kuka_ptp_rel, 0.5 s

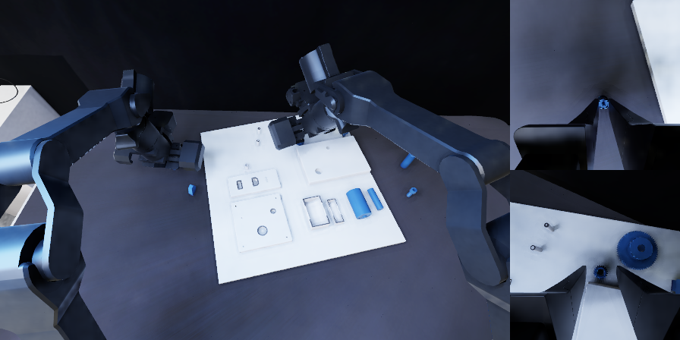R joints 25 138 119 -42 0 0, 530 -3 54, 45 21 -87, 42 -91 0, 36. L joints 8 121 91 -48 3 13, 443 306 27, 21 -2 -98, -9 -100 1, 9. Camera 118 70 538, 52 6 -85, 5 -100 -4

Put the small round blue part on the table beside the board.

R: PTP_REL {A1 -0.08, A2 0.11, A3 -1.60, A4 1.72, A5 -0.04, A6 -0.06}
R: GRIP(35.6)
L: PTP_REL {A1 0.03, A2 0.37, A3 -0.67, A4 1.05, A5 0.01, A6 0.03}
L: GRIP(2.9)
